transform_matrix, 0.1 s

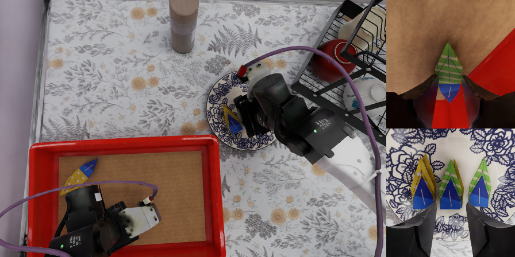R 420 32 53, 40 23 -89, 51 -86 1, 44. L 127 389 32, -8 -2 -100, -88 -47 8, 34. Camera 294 213 723, 13 -5 -99, 2 -100 5
right matrix: 0.765 0.505 0.400 0.420 0.451 -0.863 0.228 0.032 0.460 0.006 -0.888 0.053; gripper: 0.044
left matrix: 0.468 -0.880 -0.080 0.127 -0.883 -0.468 -0.020 0.389 -0.019 0.080 -0.997 0.032; gripper: 0.034

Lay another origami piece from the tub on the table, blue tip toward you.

right matrix: 0.763 0.489 0.423 0.419 0.422 -0.872 0.248 0.034 0.490 -0.010 -0.871 0.094; gripper: 0.043
left matrix: 0.650 -0.757 -0.064 0.133 -0.759 -0.650 -0.026 0.361 -0.022 0.065 -0.998 0.106; gripper: 0.028
